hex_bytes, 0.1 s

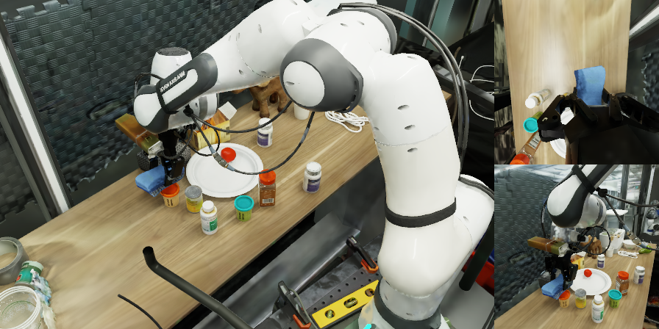R -219 886 842, -17 97 -17, -69 0 73, 54. Camera 995, 0 71 71, 100 0 0

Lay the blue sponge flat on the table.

85D7728487FC801813D5E
